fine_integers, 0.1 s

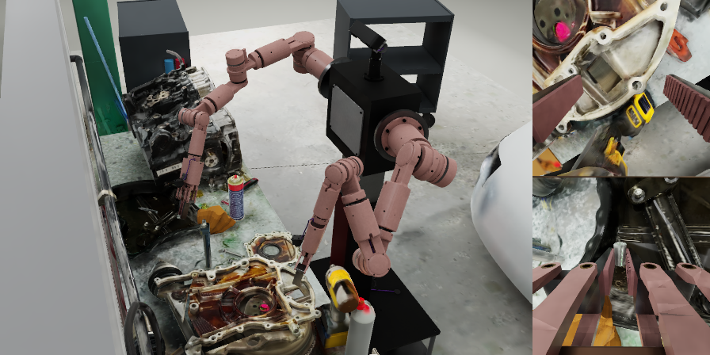R 613 -51 74, 37 39 -84, 37 -89 -26, 12. L 389 451 165, 26 1 -96, -62 -77 -18, 81. Camera 860 1474 1263, -28 -78 -56, -94 34 0
61309,-5129,7384,-26880,-4365,-6376,1246,38942,45055,16512,-28345,10310,-3729,8140

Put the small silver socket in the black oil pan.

61535,-4928,4928,-26695,-3732,-6383,0,38942,45061,16507,-28348,10305,-3724,8140
